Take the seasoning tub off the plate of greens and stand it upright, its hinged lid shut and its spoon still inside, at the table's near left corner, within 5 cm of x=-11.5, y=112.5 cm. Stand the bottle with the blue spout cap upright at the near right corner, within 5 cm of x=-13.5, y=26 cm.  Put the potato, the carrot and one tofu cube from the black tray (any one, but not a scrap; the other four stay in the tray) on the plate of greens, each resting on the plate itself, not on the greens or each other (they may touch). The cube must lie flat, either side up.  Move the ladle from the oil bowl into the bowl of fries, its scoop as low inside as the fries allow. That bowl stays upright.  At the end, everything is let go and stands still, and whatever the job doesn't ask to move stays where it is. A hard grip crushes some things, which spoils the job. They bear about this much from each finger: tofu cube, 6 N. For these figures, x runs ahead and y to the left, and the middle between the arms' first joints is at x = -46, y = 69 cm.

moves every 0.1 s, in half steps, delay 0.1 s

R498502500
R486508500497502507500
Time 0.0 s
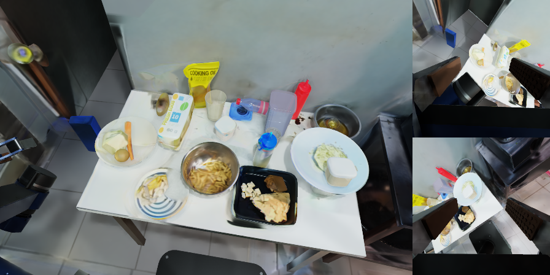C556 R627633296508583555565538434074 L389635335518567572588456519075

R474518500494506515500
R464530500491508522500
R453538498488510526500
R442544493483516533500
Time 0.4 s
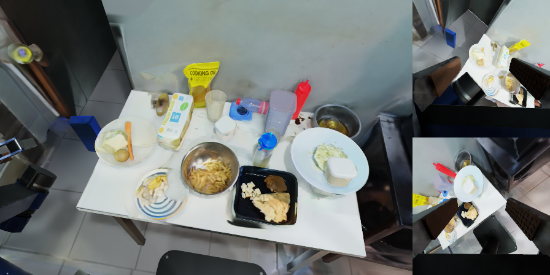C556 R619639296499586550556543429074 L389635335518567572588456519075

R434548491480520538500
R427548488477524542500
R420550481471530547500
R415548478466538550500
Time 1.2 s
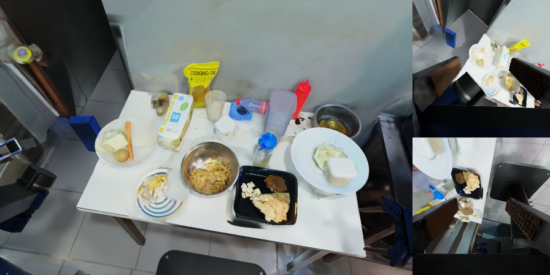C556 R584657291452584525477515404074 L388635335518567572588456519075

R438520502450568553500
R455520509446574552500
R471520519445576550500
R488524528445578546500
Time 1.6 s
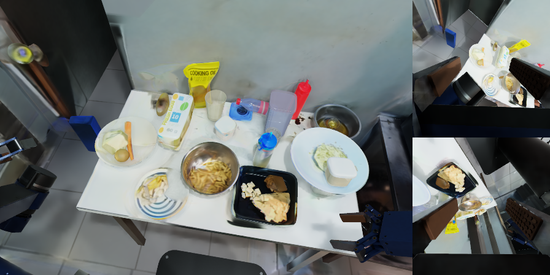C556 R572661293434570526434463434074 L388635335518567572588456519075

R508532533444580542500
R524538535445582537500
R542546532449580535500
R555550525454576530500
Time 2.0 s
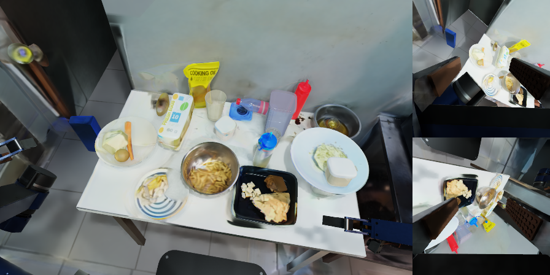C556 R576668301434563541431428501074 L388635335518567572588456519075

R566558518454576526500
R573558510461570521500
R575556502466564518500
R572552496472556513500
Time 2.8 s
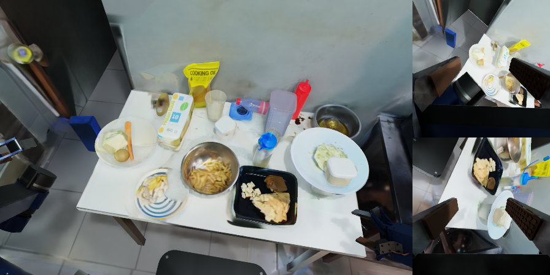C556 R604688303463573557482434573074 L388635335518567572588456519075

R508504499496506503500
hold
hold
hold
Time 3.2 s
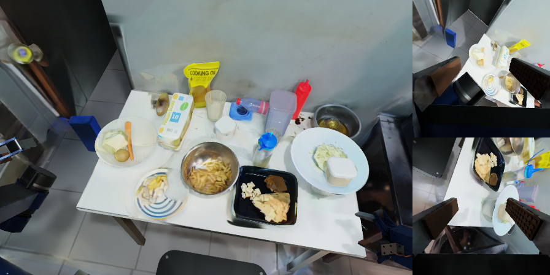C556 R604688302463574556485435575074 L388635335518567572588456519075

hold
R499498504500504502500
R501498516501510506500
R499498533502518510500
R500496547501528516500
R497494555500534522500
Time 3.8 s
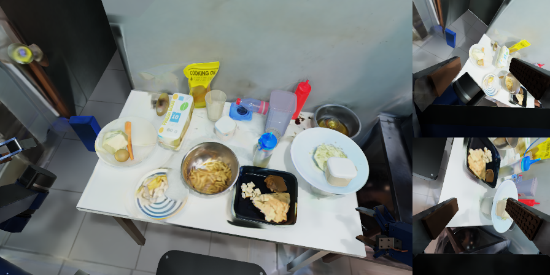C556 R605688308466571562500435576074 L388635335518567572588456519075

R498494561500540526500
R497496565501544530500
R499498565500548535500
R498500561498552539500
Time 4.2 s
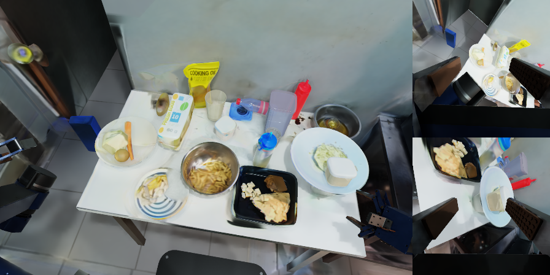C556 R606687322475565572541439569074 L388635335518567572588456519075

R497504553496552539500
R496508547496552539500
R499510541497554541500
R497516529496552539500
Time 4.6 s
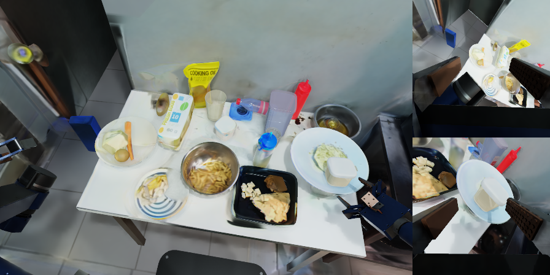C556 R608688333488561579581459543074 L388635335518567572588456519075

R499516520496548535500
R494518511497544533500
R495516507499542529500
R492516499498536525500
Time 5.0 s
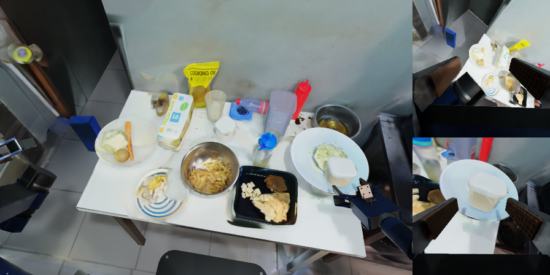C556 R609692337502561579598483511074 L388635335518567572588456519075

R495514497497532521500
R497510494499526516500
R495506495500518512500
R497504496499510506500
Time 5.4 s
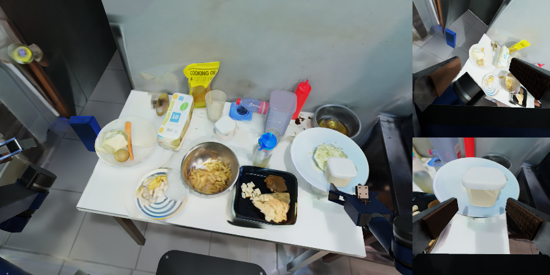C556 R608694336510562578599495490074 L388635335518567572588456519075

hold
hold
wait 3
R505512515
R512540549
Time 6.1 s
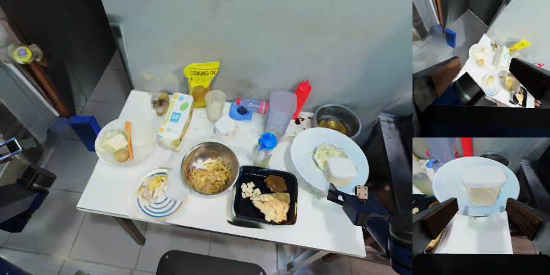C556 R609694338511562577599496489074 L388635335518567572588456519075

R513562569502502500500
R509554553
R501524520
R498506502
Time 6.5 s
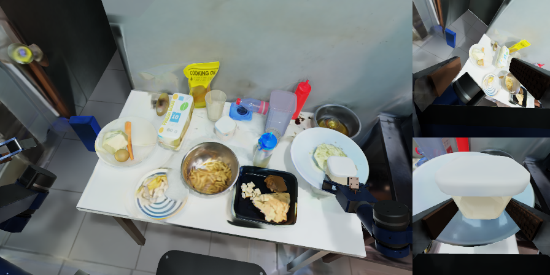C556 R611704348512561578599496488075 L388635335518567572588456519075

hold
hold
hold
R500500500500500500495
R500500500500500500495
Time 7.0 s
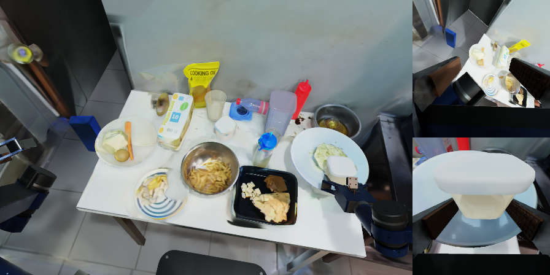C556 R610704348512561578599496488074 L388635335518567572588456519075

R502500500500500500492
R500500500500500500492
R500500500500500500495
R500500500500500500506
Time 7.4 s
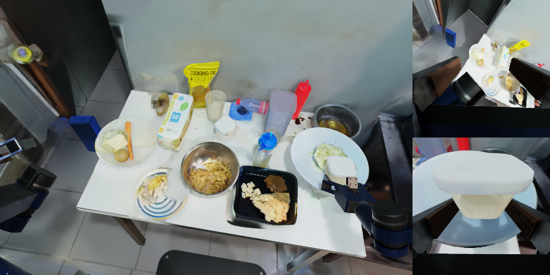C556 R610704348512561578599496488073 L388635335518567572588456519075

R500488500
R500476500
R502470500
R502470502
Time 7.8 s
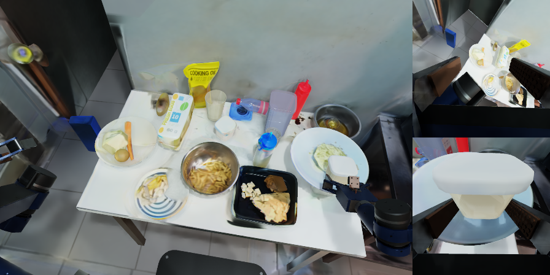C556 R611701348512562578599496488073 L388635335518567572588456519075

R500470502
R500472502
R500474502
R502486502
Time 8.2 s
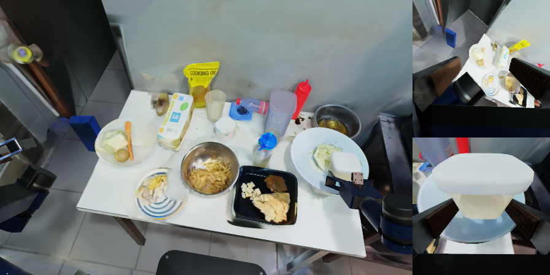C556 R611695348512562578599496487073 L388635335518567572588456519075

hold
hold
hold
R486500502500494502500
R448498505503482506500
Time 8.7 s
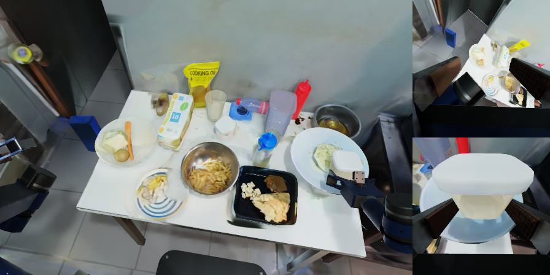C556 R609694348510562578599497489073 L388635335518567572588456519075

R409494501504468512500
R373492491505456515500
R360488476507452515500
R357488459505450515500
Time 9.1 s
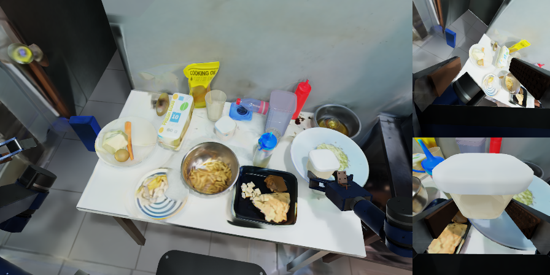C556 R584692347479558579598507520073 L388635335518567572588456519075

R374488448502452514500
R404490449500462510500
R446494466501478504500
R482498489500492502500
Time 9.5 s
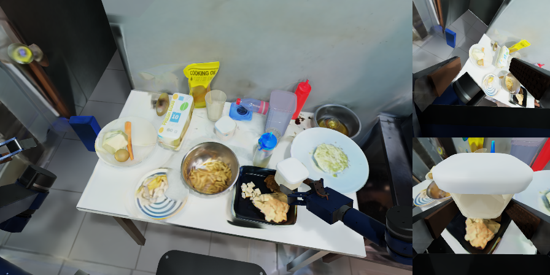C556 R562690337454554570587514547073 L388635335518567572588456519075

R496500499
hold
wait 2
R492502499500496500500
R472504501502486498500
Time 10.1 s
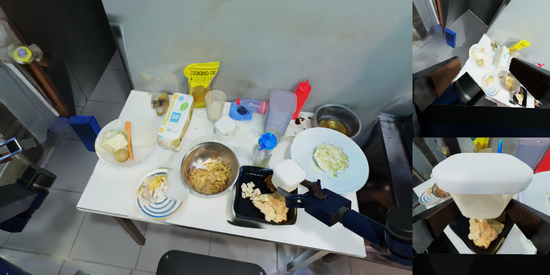C556 R561690336452554569586515549073 L388635335518567572588456519075

R444508503506472497500
R419508501508460499500
R406508493510452500500
R397506489514448500500
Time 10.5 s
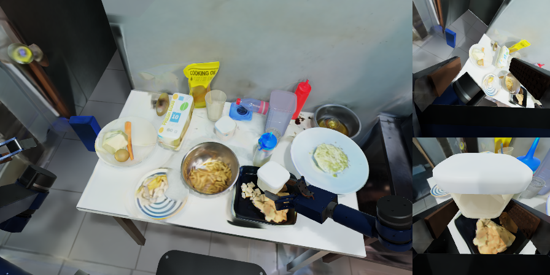C556 R545692335435552555569510572073 L388635335518567572588456519075

R395504479516444501500
R398498470517444503500
R407496465519446505500
R421494462517452505500
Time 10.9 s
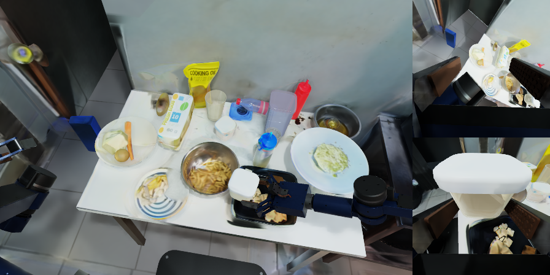C556 R523692329415544529532499595073 L388635335518567572588456519075

R438494468513462506500
R455494473511470504500
R473496482507482503500
R489498494502494502500
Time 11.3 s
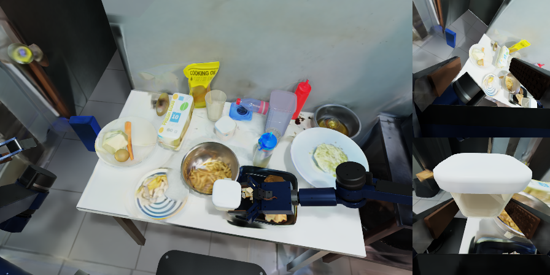C556 R514691323409540512510492599073 L388635335518567572588456519075

hold
hold
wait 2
L498498502
L493496505503500504500
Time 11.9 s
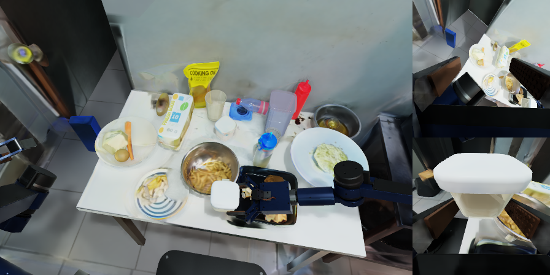C556 R513691323409540512509492599073 L388635335518567572588456519075

L486492511504498510500
L481486517506498513500
L475488518507498519500
L476482526508498521500
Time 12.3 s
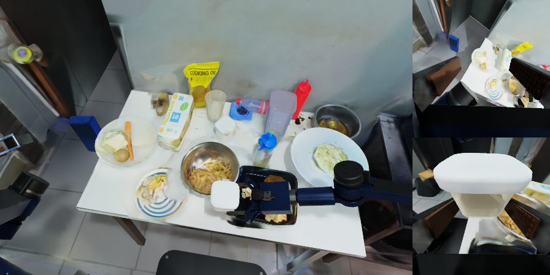C556 R513691323409540512509492599073 L384632339511564576591463518075

L478478528508502523500
L480482528507504527500
L491478532509508529500
L501482532507512529500
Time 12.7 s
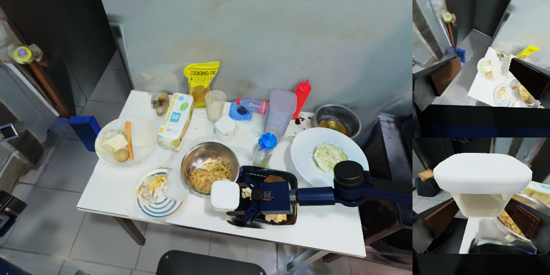C556 R513691323409540512509492599073 L381627346501559580597480513075

L516486534505516530500
L530498534503518528500
L544506531500522526500
L555520525496526525500
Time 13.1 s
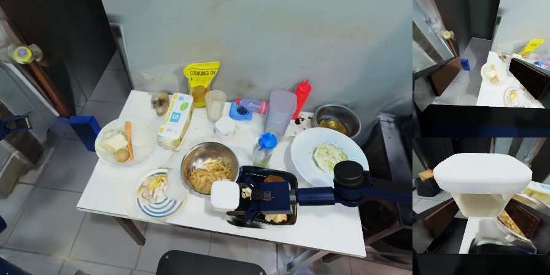C556 R513691323409540512509492599073 L388624354502556583600500498075

L566532521495528519500
L575542514494530513500
L578556503489530510500
L578564495487528506500
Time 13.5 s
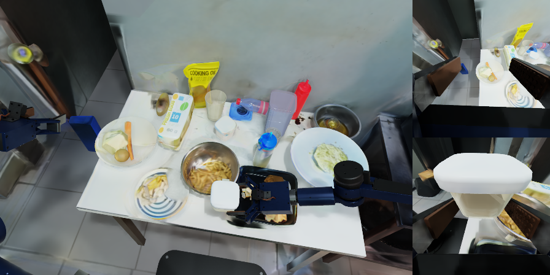C556 R513691323409540512509492599073 L405632357514560579596510475075

L581568487484526503500
L578566481484524499500
L573568474483522495500
L566564469483518493500
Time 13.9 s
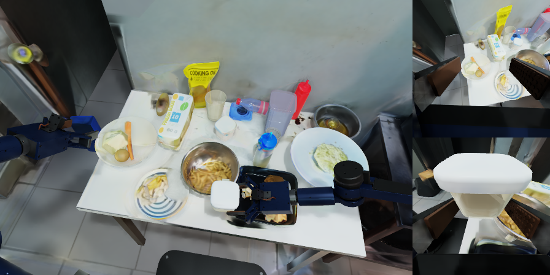C556 R513691323409540512509492599073 L422645354530567568590504457075

L558558468485516492500
L550550469487512492500
L538542471487508492500
L531532477489506494500
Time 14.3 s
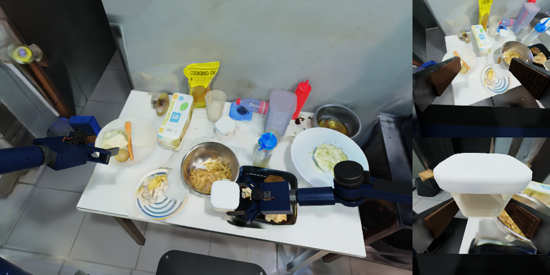C556 R513691323409540512509492599073 L433655348540571558585494448075

L521524482491504495500
L513512490495502497500
L504504497
hold
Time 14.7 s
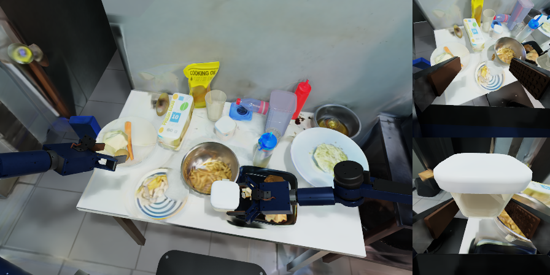C556 R513691323409540512509492599073 L436658345543572554584490447075

hold
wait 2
L499500506502502500500
L500498524506504501500
L502498546513504504500
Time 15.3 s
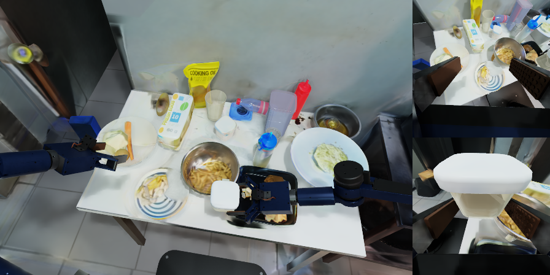C556 R513691323409540512509492599073 L436658348543571556584491446075

L510498563519508503500
L525500575523516504500
L541504574523522504500
L564512568524530500500
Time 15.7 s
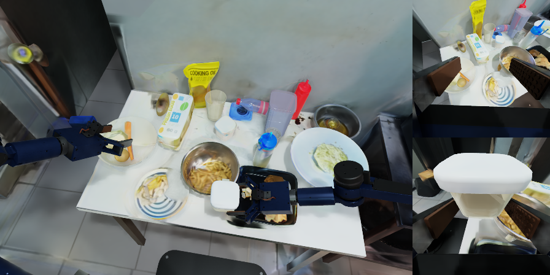C556 R513691323409540512509492599073 L441656364548562562578503437075

L583524551524534498500
L602538528521540494500
L623552496519550491500
L626562465514552488500
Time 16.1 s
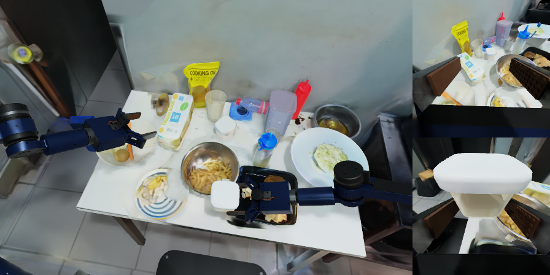C556 R513691323409540512509492599073 L463662371569547554555514418075

L626572427508554487500
L619576397504554485500
L605572375499554484500
L585564364495550483500
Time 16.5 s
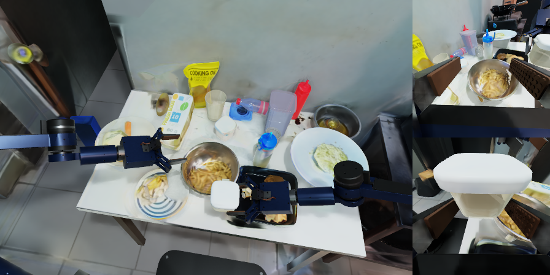C556 R513691323409540512509492599073 L488677352591536523520513403075

L565556368493544483500
L548542385494536487500
L530530412494524491500
L516516449497514494500
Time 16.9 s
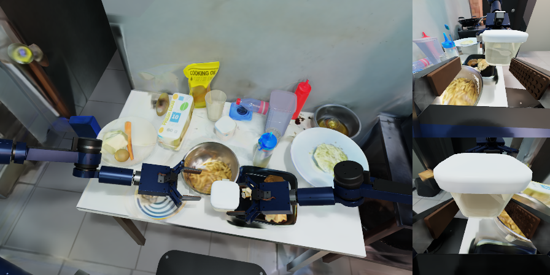C556 R513691323409540512509492599073 L499686328596526497494508400075

L505508481
hold
hold
hold
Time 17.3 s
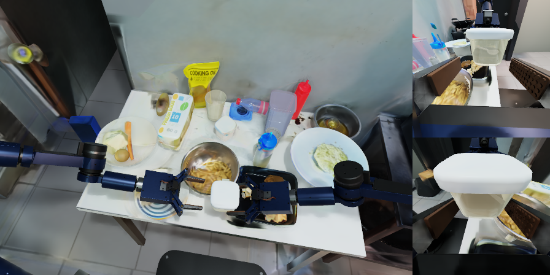C556 R513691323409540512509492599073 L500687325597525494492508401075

hold
L512502496
L519506493500500498500
L521506490
L519508493500502498500
L517506493
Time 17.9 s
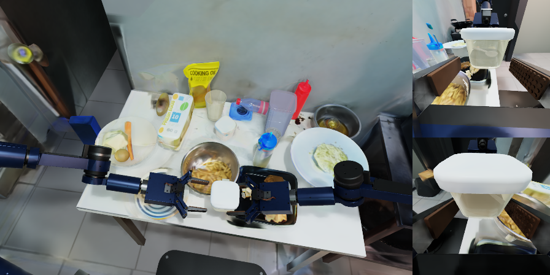C556 R513691323409540512509492599073 L504688324597524494491508401075

L515504493
L513502496
L514504498
L514504498
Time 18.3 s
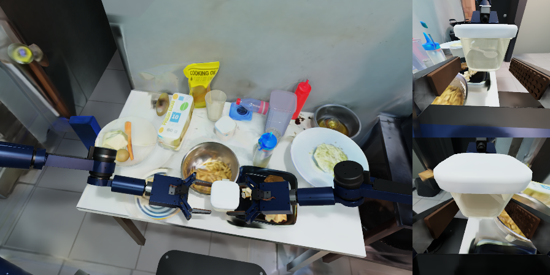C556 R513691323409540512509492599073 L507689323597524493491508401075

L512502498
L510502498
L510502500
L510502498
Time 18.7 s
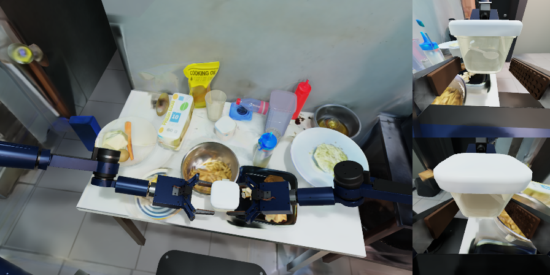C556 R513691323409540512509492599073 L509689322597524493491508401075

L508502499
L506502499
L506502499
L506502499
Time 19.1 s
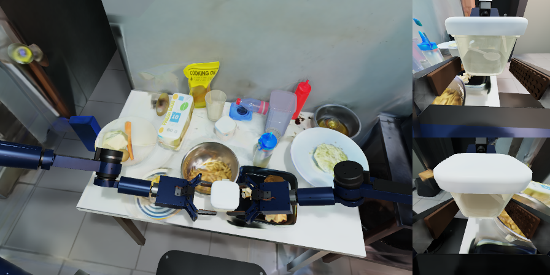C556 R513691323409540512509492599073 L510690322597524493491508401075

L506500499
L504500499
L504502499
L506502499
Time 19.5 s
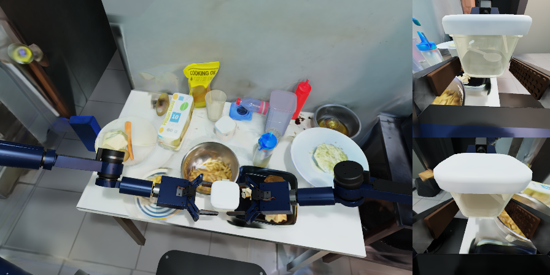C556 R513691323409540512509492599073 L511690322597524493491508401075

L506500499
hold
L502502500
L504502501
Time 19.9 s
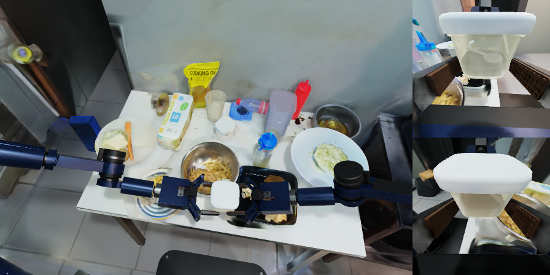C556 R513691323409540512509492599073 L512690322597524493491508401075

L506500501
L506500499
L504502499
L502502500500500498495
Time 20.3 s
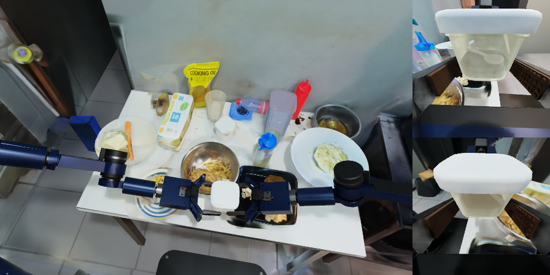C556 R513691323409540512509492599073 L513690322597524493491508401075

L500500500500500498495
L500500500500500500495
L500500500500500500492
L500500500500500500495
